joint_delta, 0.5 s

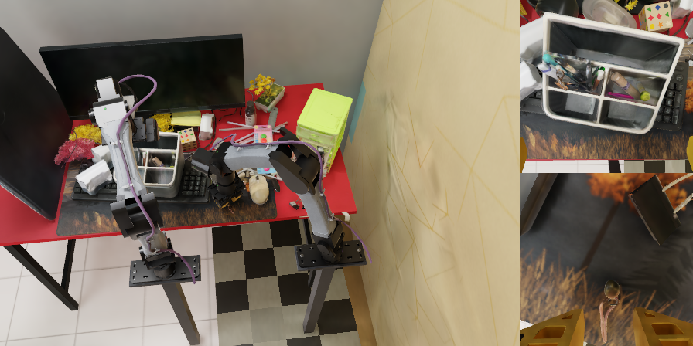R joints 56 112 79 -55 1 28, 205 49 36, 4 0 -100, 48 -88 1, 25. L joints 13 78 98 -84 7 10, 276 293 304, 46 -1 -89, 1 -100 2, 93. Camera -558 24 1265, 57 -6 -82, -10 -99 0

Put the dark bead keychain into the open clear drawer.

R492501478533497497499 L500500500500500500501
